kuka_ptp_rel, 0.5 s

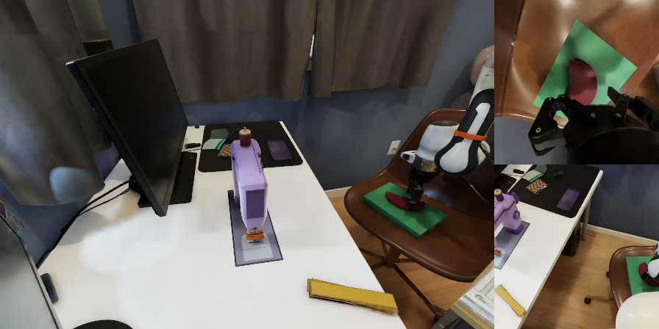R joints -37 58 -1 -123 -43 181 -26, 371 -232 -188, -3 0 -100, -53 85 2, 89. Camera 98 691 460, 74 -39 -55, -48 -88 -2

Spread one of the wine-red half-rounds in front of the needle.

PTP_REL {A1 -0.20, A2 0.58, A3 0.12, A4 0.47, A5 -0.01, A6 -0.02, A7 -0.12}
